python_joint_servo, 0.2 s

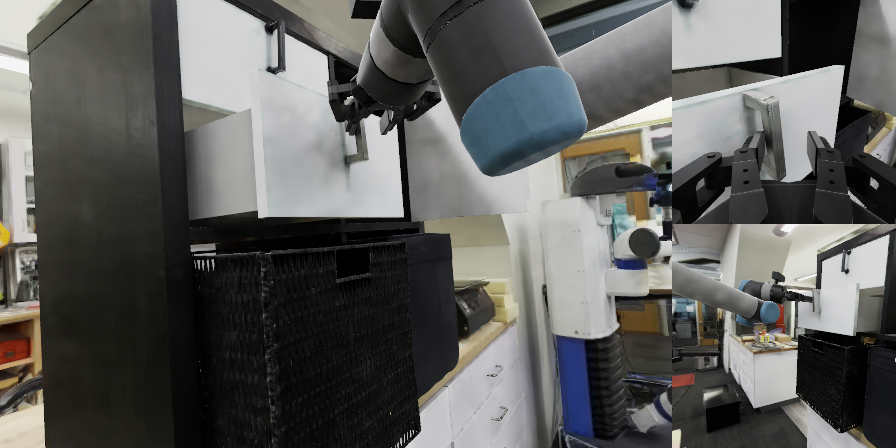R joints -169 -78 95 -179 -146 16, 629 49 520, 68 -71 -17, -72 -69 -1, 37. Camera 376 524 370, 56 -83 4, -83 -56 -7
arm.servo_j([-2.953, -1.354, 1.660, -3.130, -2.545, 0.273])
arm.gripper.move(0.037)

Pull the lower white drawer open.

arm.servo_j([-2.948, -1.353, 1.658, -3.126, -2.553, 0.275])
